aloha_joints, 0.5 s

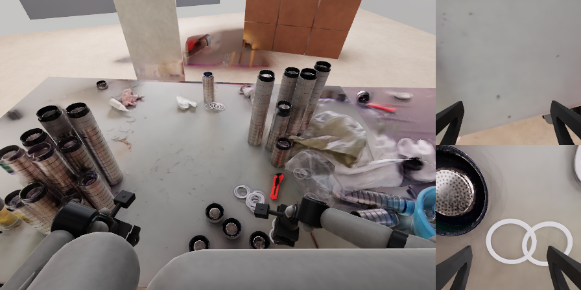R joints -4 44 -48 -105 -18 50 -38, 357 -143 40, 4 15 -99, 95 -33 -2, 71. L joints 42 56 26 -138 29 70 -20, 311 340 131, 23 -7 -97, -31 -95 -1, 84. Torso joints 720. Base. Camera 64 62 771, 69 0 -72, 0 -100 0
[0.732, 0.983, 0.462, -2.402, 0.502, 1.220, -0.342, 0.94, -0.072, 0.762, -0.843, -1.841, -0.319, 0.873, -0.672, 0.79, 0.720, 0.000, 0.000, 0.000]

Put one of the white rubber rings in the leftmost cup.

[0.732, 0.983, 0.462, -2.402, 0.502, 1.220, -0.342, 0.93, -0.061, 0.728, -0.833, -1.778, -0.337, 0.837, -0.666, 0.80, 0.720, 0.000, 0.000, 0.001]
